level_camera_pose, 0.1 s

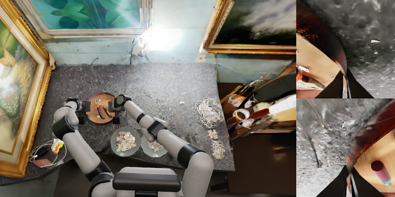R -199 1136 548, -1 96 28, -100 -1 -2, 4. L -411 1138 556, 2 93 36, -100 1 1, 5. Camera 1160, 0 88 48, 100 0 0
R450784387499596528400499498004 L397785389502593536400501501005

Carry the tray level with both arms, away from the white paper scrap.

R450784387499596528400499498000 L397785389502593536400501501000
